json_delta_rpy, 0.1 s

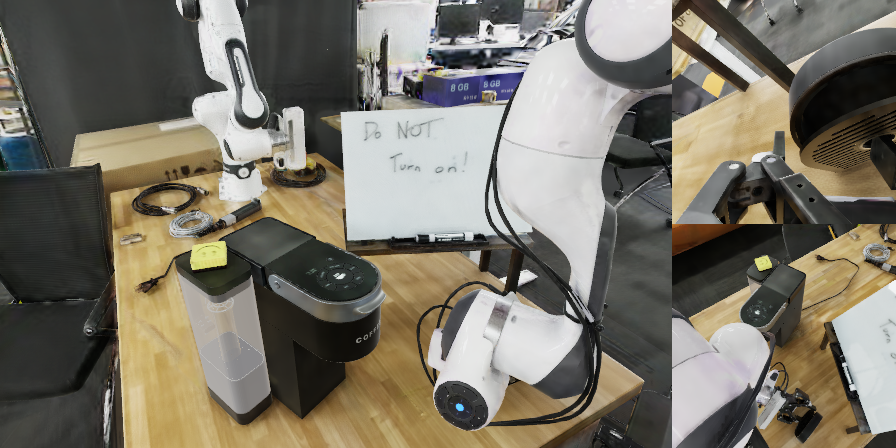R 421 -259 65, 20 -90 -40, -75 12 -64, 64. Camera 217 403 669, 61 -63 -48, -73 -68 -4

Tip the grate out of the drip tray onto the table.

{"arm": {"position": {"x": 0.5, "y": 6.6, "z": -1.0}, "rotation": {"roll": 1.0, "pitch": -0.1, "yaw": 0.1}}}
